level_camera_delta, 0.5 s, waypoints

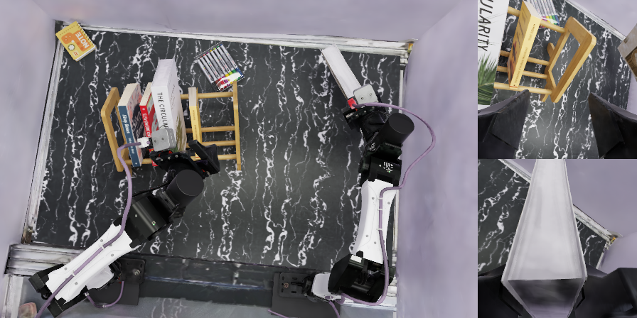R 307 1009 287, -26 38 89, 86 -34 39, 42. L -99 932 141, 15 51 85, 87 -48 14, 73. Camera 1231, 0 99 13, 100 0 0

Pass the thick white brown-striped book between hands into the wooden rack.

R440416454468505591458 L555464488521482443511
